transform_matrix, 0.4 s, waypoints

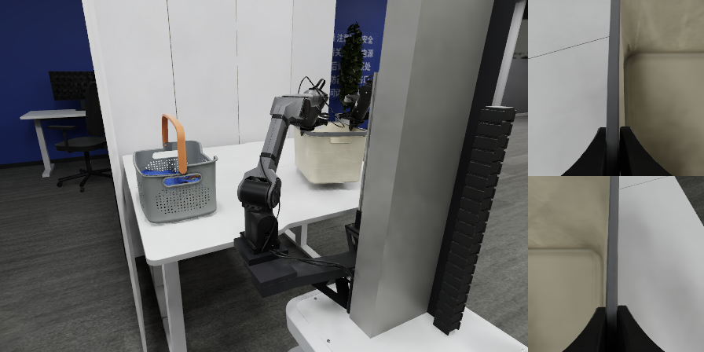R 418 -354 237, 60 -22 -77, -34 -94 0, 6. L 436 -107 231, 68 -21 -70, -31 -95 -2, 6. Camera -649 612 474, 85 -42 -32, -44 -90 0
right matrix: 0.726 -0.343 0.596 0.418 -0.262 -0.939 -0.221 -0.354 0.636 0.004 -0.772 0.237; gripper: 0.006
left matrix: 0.663 -0.312 0.681 0.436 -0.230 -0.950 -0.211 -0.107 0.713 -0.016 -0.701 0.231; gripper: 0.006

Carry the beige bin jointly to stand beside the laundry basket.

right matrix: 0.752 -0.206 0.626 0.442 -0.145 -0.978 -0.147 -0.191 0.643 0.020 -0.766 0.237; gripper: 0.000
left matrix: 0.683 -0.172 0.710 0.421 -0.129 -0.985 -0.115 0.055 0.719 -0.013 -0.695 0.236; gripper: 0.000
